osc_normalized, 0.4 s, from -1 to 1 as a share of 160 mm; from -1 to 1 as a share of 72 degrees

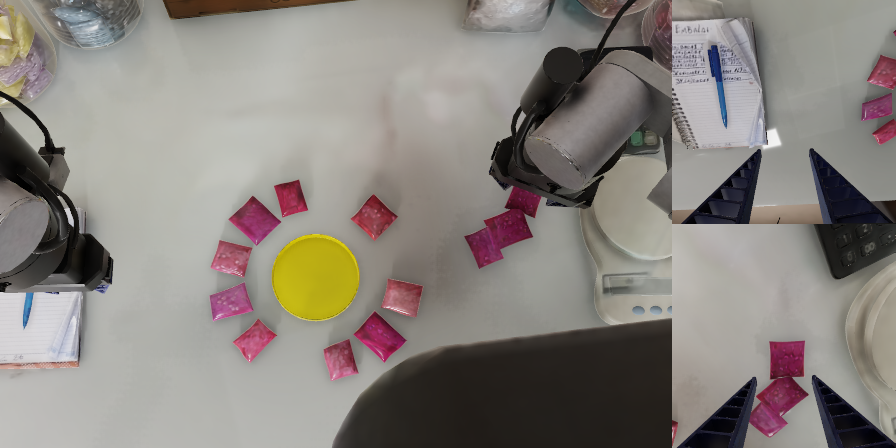R 397 -241 47, 15 -8 -99, -48 -87 -1, 56. L 330 312 122, 0 0 -100, -11 -99 0, 51. Camera 132 44 919, 28 -4 -96, -13 -99 0

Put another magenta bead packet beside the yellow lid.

[0.035, -0.022, -0.161, -0.010, -0.021, 0.000, 0.68, 0.000, 0.000, 0.000, 0.000, 0.000, 0.000, 0.02]
